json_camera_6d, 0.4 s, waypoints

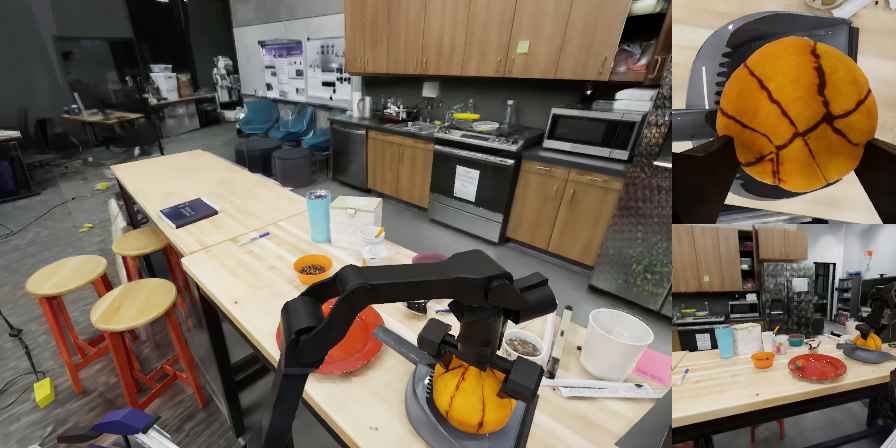R 239 275 605, 15 82 56, 77 26 -58, 77. Camera 613, -4 -90 -44
{"arm": {"position": [0.239, 0.275, 0.605], "rotation": [0.618, -0.515, 0.595, 0.773, 0.257, -0.580], "gripper": 0.077}}

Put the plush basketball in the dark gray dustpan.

{"arm": {"position": [0.239, 0.280, 0.608], "rotation": [0.616, -0.519, 0.593, 0.773, 0.257, -0.579], "gripper": 0.086}}
